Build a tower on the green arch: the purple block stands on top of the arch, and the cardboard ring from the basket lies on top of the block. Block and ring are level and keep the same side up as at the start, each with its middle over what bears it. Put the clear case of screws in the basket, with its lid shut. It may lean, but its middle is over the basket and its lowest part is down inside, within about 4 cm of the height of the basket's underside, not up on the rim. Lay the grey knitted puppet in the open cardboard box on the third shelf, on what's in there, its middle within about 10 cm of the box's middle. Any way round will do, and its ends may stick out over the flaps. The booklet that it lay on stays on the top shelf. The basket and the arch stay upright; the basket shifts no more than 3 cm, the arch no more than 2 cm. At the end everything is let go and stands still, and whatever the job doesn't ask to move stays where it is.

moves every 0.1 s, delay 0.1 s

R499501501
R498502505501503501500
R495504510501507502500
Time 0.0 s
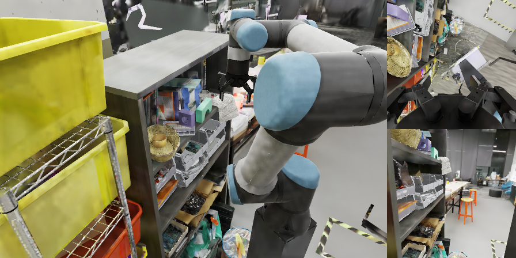C533 R539609465499600495597500475085

R492507517502512503500
R489511524503518505500
R486515531503523507500
R483518537503527508500
R480521542503531510500
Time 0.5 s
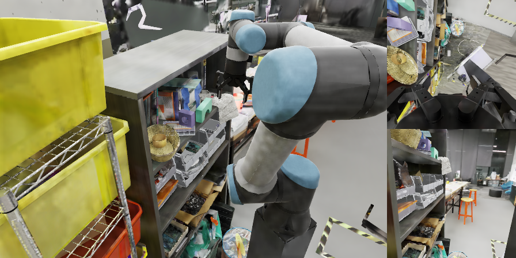C533 R536611471495600498592504462085

R478523547503535512500
R476525550503538513500
R475526553502541515500
R474527554501543517500
R473528554499544518500
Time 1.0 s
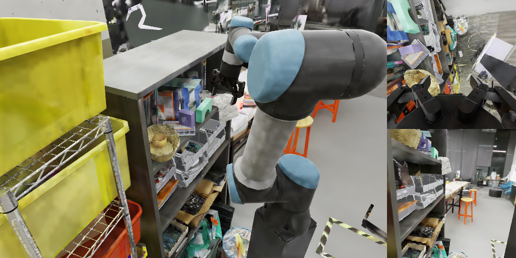C533 R529617486483598506572517432085

R473528554498544520500
R473528552496544521500
R473528550495544522500
R474527548494543523500
R475526545493541523500
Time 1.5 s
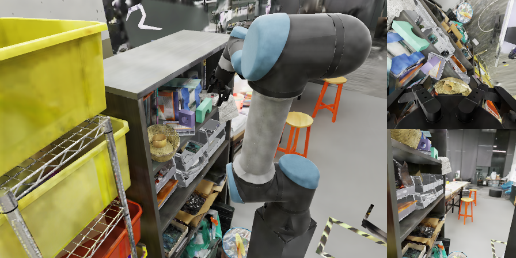C533 R520625502468593516530526408085

R477525541492539523500
R478524537491537523500
R480522533490535523500
R482521529490532522500
R484519525490529521500
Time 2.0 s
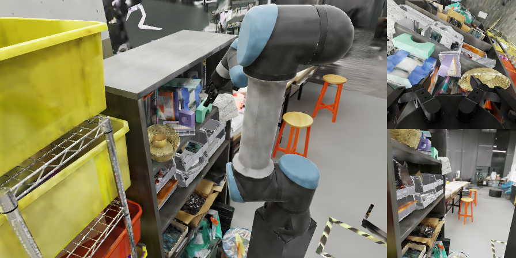C533 R513631515455586525485520403085

R486517521490525519500
R488515517491521517500
R490513513492518514500
R492511509493514511500
R494508506495510508500
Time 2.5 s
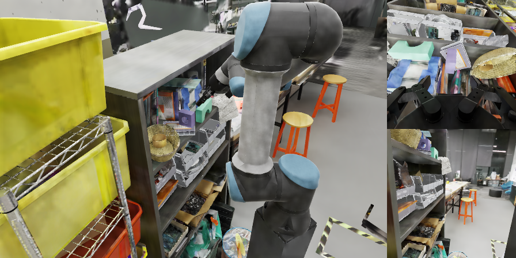C533 R509636521446579530458506409085

R497506503497506505500
R499505501498504503500
R500504500498502502500
R500504499
R500503499
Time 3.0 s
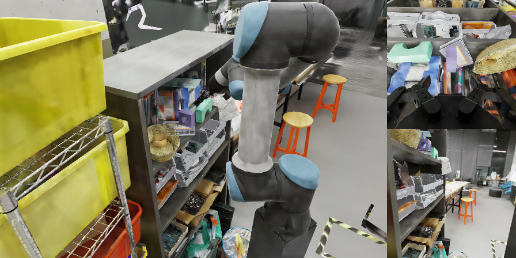C533 R507637523444577531452501412085

R501503499
R501502499
R501502499
hold
hold
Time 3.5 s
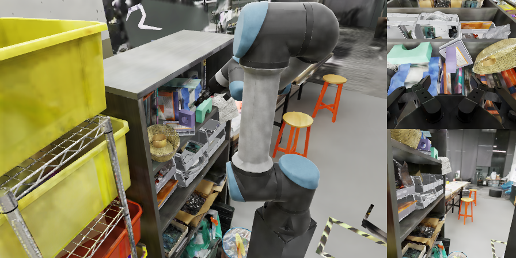C533 R508637522444577531452500412085

hold
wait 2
R496504502501500500489
R493509503501500500489
R490513505501500500489
R488516506
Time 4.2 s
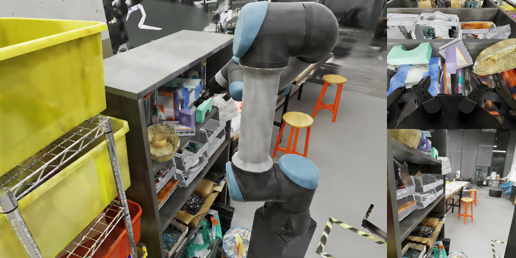C533 R507638523444577531452500412080

R486518506
R487516506
R487516506500500500491
R486516507500501500491
R486517507500501500491
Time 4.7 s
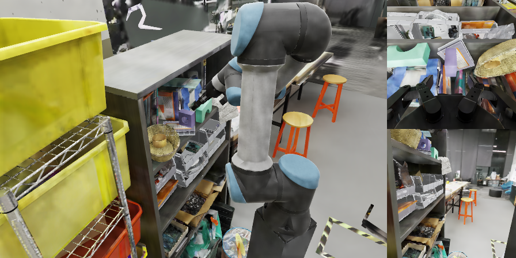C533 R504643524444577531452500412074

R485517508
R486516508
R487513507
R488512506
R489511506
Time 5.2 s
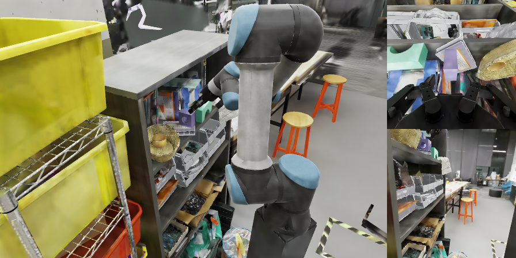C533 R500649526444577531451499413065

R489511506
R490510506
R490509505
R491508505
R492507505
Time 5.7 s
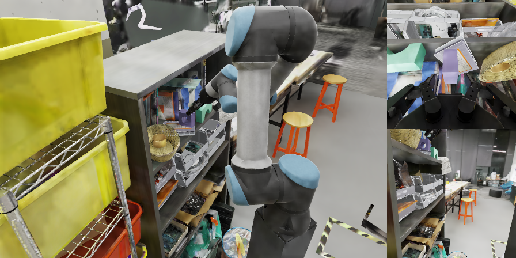C533 R498653527444577531451499413065

R493505504
R494504504
R494504503
R494503503
R494503503
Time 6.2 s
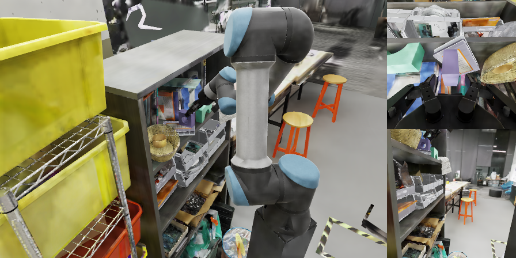C533 R496655528444577531451499413065

R494503503
R494503503
R495502503
R495502503
R496502503
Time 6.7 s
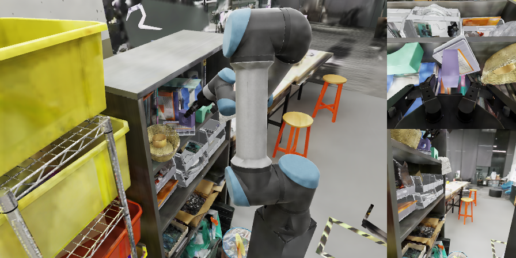C533 R495656529444577531451499413065

R496502503
R496502503
R495501502
R495501502
R495501502
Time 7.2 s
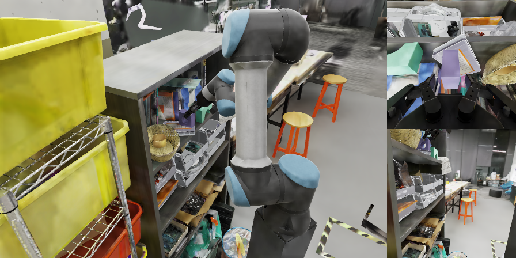C533 R494658529444577531451499413065

R495501502
R496501503
R496501502
R497500502
R497500502
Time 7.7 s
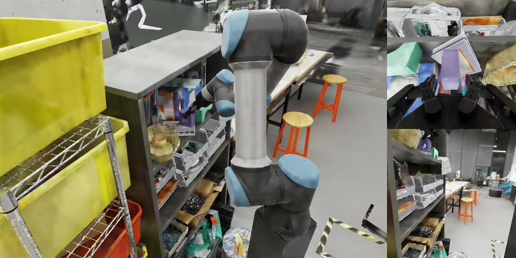C533 R494658530444577531451499413065

R497499502
R497499501
R498499501
R498499501
hold
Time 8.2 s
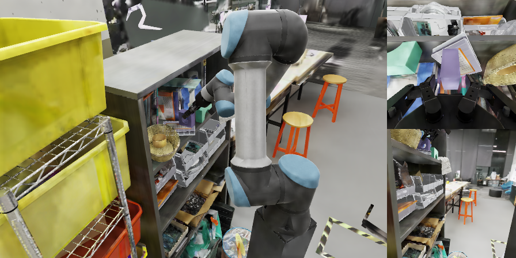C533 R493658530444577531451499413065

hold
hold
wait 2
R501500499500500500460
R501500499500500500460
R501500499500500500460
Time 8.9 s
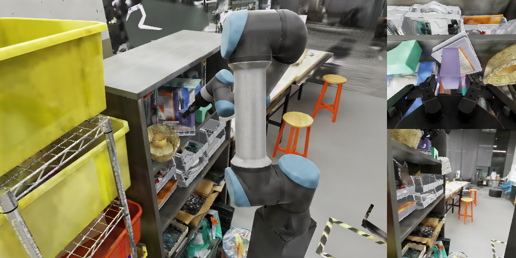C533 R493658530444577531451500413065

hold
R501500500500500500460
R501500500500500500463
R501499500500500500473
R501499500500500500473
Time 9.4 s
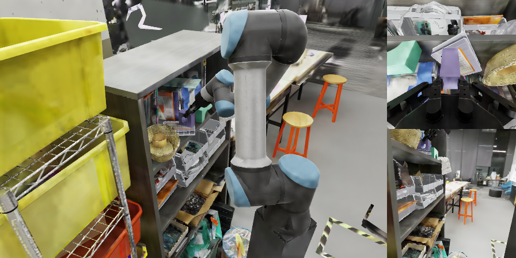C533 R493658530444577531451500413027

R500499500500500500473
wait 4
R500482500
R500465500
R505450507
R510441515
R513452519
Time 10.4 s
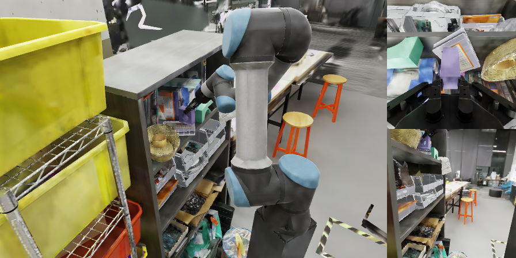C533 R493652530444577531451499413027

R514466521
R515480522
R515489522
R515494522
R515497522
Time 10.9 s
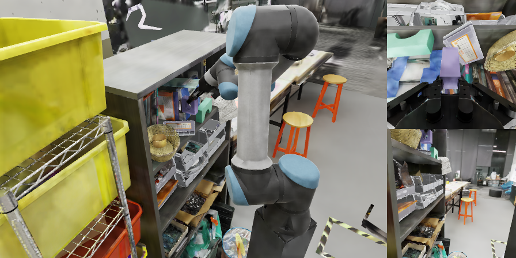C533 R497642536444577531451500413027

R515499521
R514501521
R514501521
R514502521
R514502521
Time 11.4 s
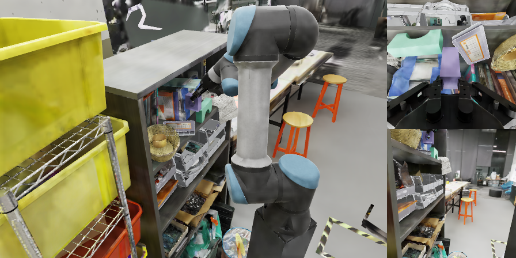C533 R502641542444577531451500413027

R514502521
R515502522
R515502522
R515502522
R514502521
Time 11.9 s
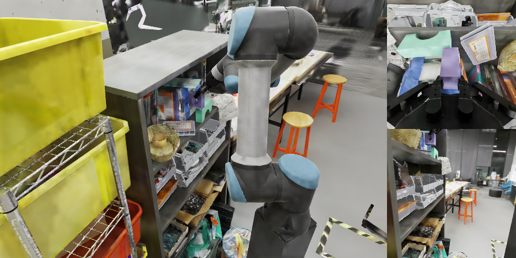C533 R506641548444577531451500413027

R511502516
R510502515
R510502514
R510502514
R510502514
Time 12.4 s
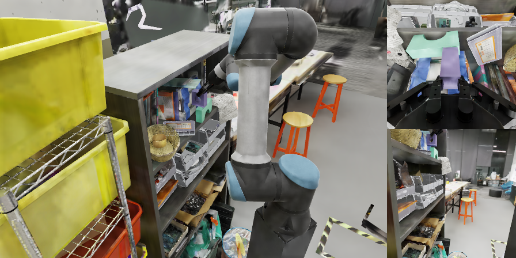C533 R509641553444577531451500413027

R509502514
R508502513
R507502512
R507502511
R506502510
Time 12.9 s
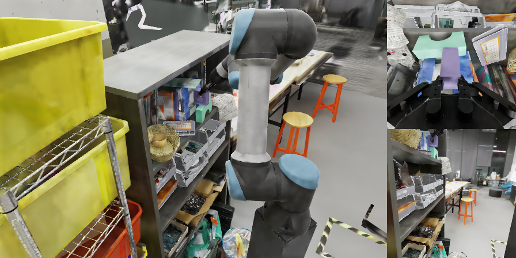C533 R512641557444577531451500413027

R506502509
R505502508
R505502507
R504502507
R504502506
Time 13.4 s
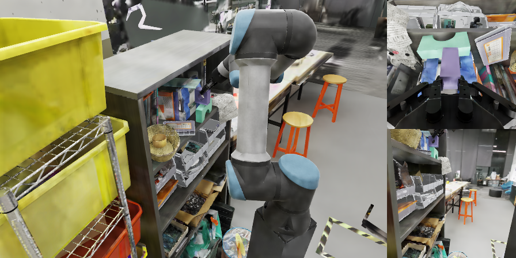C533 R513641559444577531451500413027

R504502506
R504502505
R503502505
R503502505
R503502505
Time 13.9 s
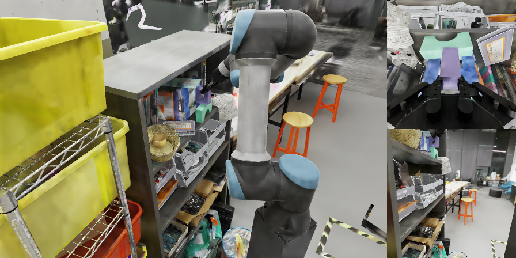C533 R514641560444577531451500413027

R503502505
R503502505
R503502505
R503503505
R503503505
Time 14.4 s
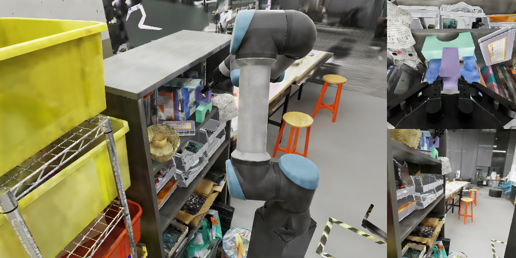C533 R515641561444577531451500413027

R502502504
R502502503
R501502503
R501502502
R501502502
R501502501
hold
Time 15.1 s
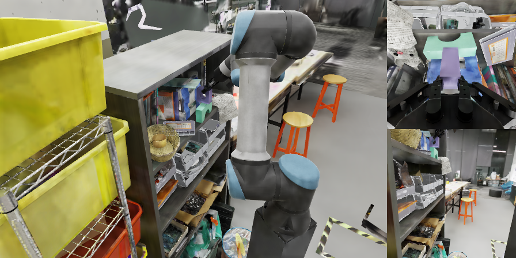C533 R516642562444577531451500413027

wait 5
R499501500
R499503500
R499504500
R499505500
R499506500
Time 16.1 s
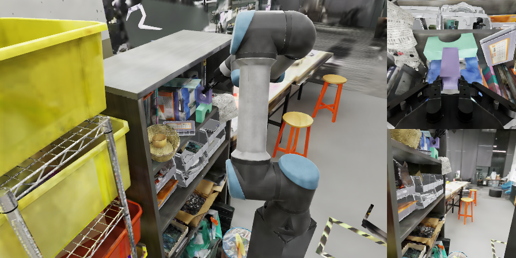C533 R516642563444577531451500413027

R499506499
R499505499
R499505499
R499505499
R499505499
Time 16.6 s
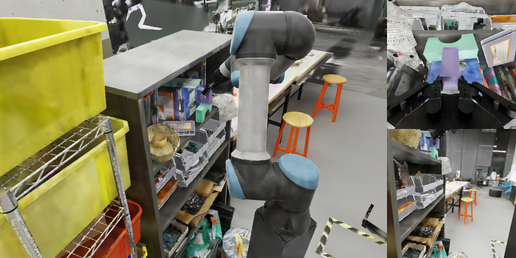C533 R516644563444577531451500413027

R499506499
R499506499
R499506499
R499506499
R499506498
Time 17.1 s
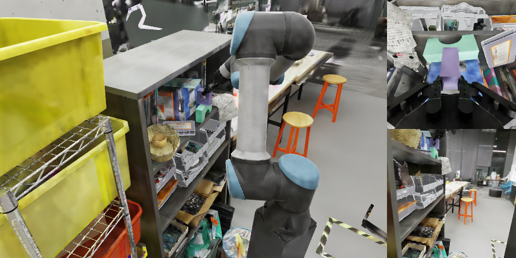C533 R516645563444577531451500413027

R499505498
R499504498
R499503499
R499502499
hold
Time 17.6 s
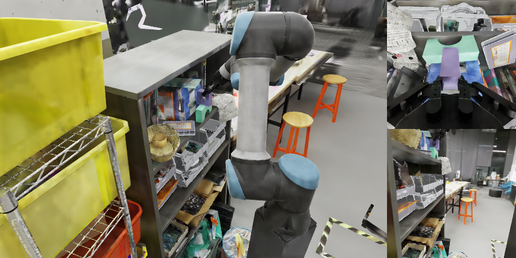C533 R516646563444577531451500413027

hold
hold
R500500500500500500529
R500500500500500500529
R500500500500500500529
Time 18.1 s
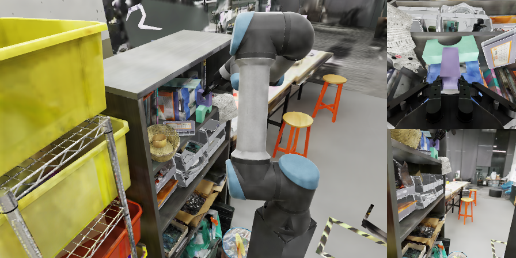C533 R516646563444577531451500413027

R500500500500500500529
R500500500500500500522
R500500500500500500508
hold
hold
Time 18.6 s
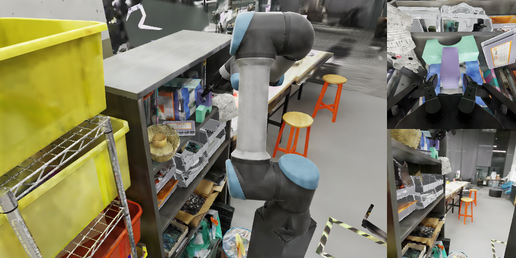C533 R516646563444577531451500413056

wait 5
R509487495
R518475489
R530463482500500500493
R540455477501500500493
R538461479501500500476
R532469483501500500476
R524478487500500500483
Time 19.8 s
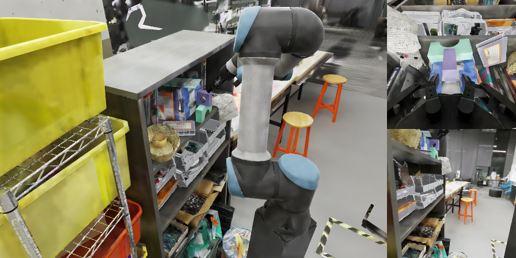C533 R524637558444577531451500413049

R519484490500500500483
R515488492
R513490494
R511491494
R510492495
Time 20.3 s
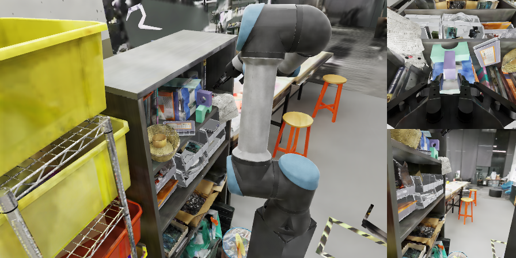C533 R529633555444577531451500413032

R509493496
R509493496
R508494497
R508494497
R507494497
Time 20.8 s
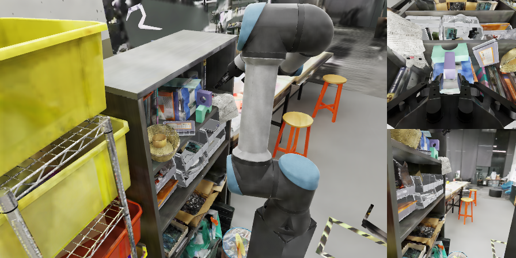C533 R531631554444577531451500413032

R506495497
R506495497
R506495498
R506495498
R505495498
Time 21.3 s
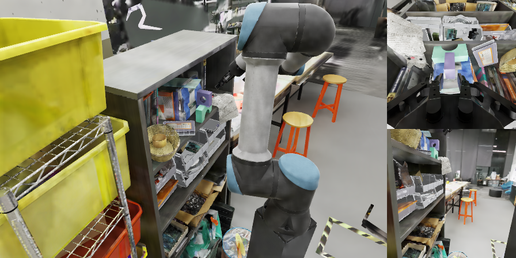C533 R532631553444577531451500413032

R505495498
R505495498
R505496498
R505496498
R505496498
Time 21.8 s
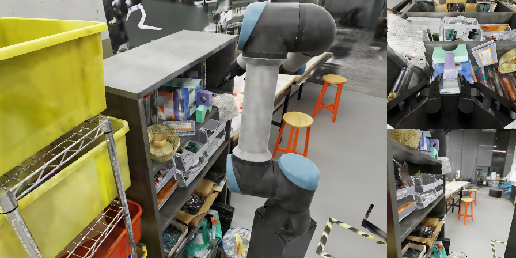C533 R533630552444577531451500413032

R505495498
R505496498
R504496499
R503497499
R502497500
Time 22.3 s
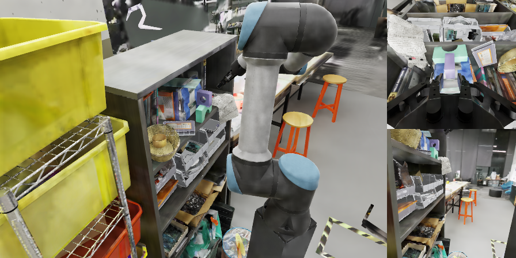C533 R534629552444577531451500413032

R502497500
R502498500
R502498500
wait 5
R489504495
R461514481498499498500
R422528459497499496500
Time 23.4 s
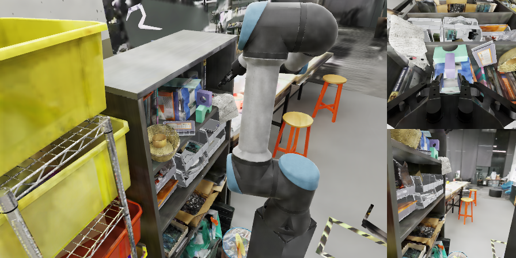C533 R534629551444577531451500413032

R383542429496498494500
R398536436496498495500
R380542411497499495500
R412531429498499496500
R399535404499500496500
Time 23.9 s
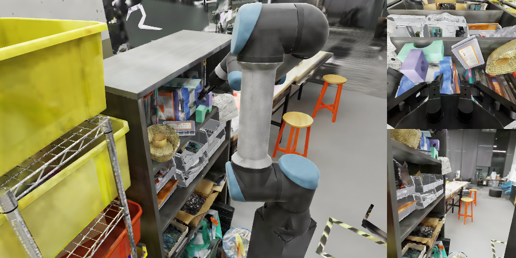C533 R507639534447580527452499412032

R425526424
R416529401
R438521423
R436522406
R442520403
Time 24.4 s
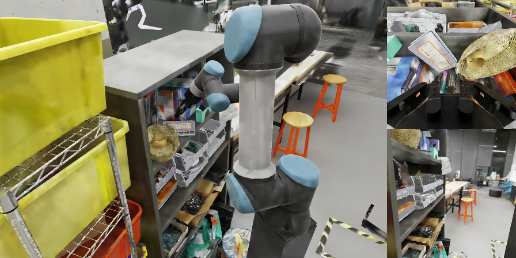C533 R482648509450582527452499412032

R452517413501501500500
R466512435
R480507459
R489503477
R495501489
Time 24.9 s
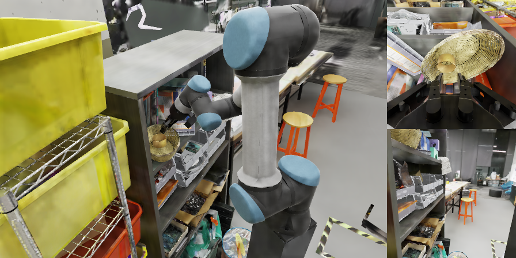C533 R469653486450582528452500413032

R497500494
R498500497
R499500498
hold
hold
